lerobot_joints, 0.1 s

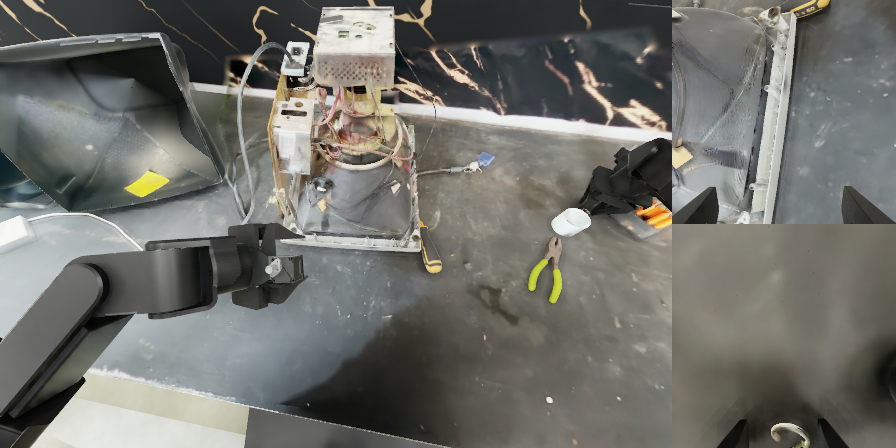R joints -41 48 43 -41 -69 -12 68, 569 -561 13, 5 -2 -100, -47 -88 -1, 30. L joints 3 -37 -24 130 19 -47 -47, 378 82 165, 39 -67 -63, -88 -7 -47, 55. Torso joints 60. Base. Camera 220 27 540, 50 0 -87, 0 -100 0
{"right_j1.pos": -41.3, "right_j2.pos": 47.5, "right_j3.pos": 42.7, "right_j4.pos": -41.2, "right_j5.pos": -68.6, "right_j6.pos": -11.9, "right_j7.pos": 68.5, "right_grip.pos": 30, "left_j1.pos": 3.4, "left_j2.pos": -37.0, "left_j3.pos": -23.8, "left_j4.pos": 129.6, "left_j5.pos": 19.2, "left_j6.pos": -46.6, "left_j7.pos": -47.2, "left_grip.pos": 55, "t1.pos": 60.0, "forward.pos": 0.0, "left.pos": 0.0, "turn_left.pos": 0.0}

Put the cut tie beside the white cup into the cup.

{"right_j1.pos": -41.3, "right_j2.pos": 47.5, "right_j3.pos": 42.7, "right_j4.pos": -41.2, "right_j5.pos": -68.6, "right_j6.pos": -11.9, "right_j7.pos": 68.5, "right_grip.pos": 31, "left_j1.pos": 3.4, "left_j2.pos": -37.0, "left_j3.pos": -23.8, "left_j4.pos": 129.6, "left_j5.pos": 19.2, "left_j6.pos": -46.6, "left_j7.pos": -47.2, "left_grip.pos": 56, "t1.pos": 60.0, "forward.pos": 0.0, "left.pos": 0.0, "turn_left.pos": 0.0}
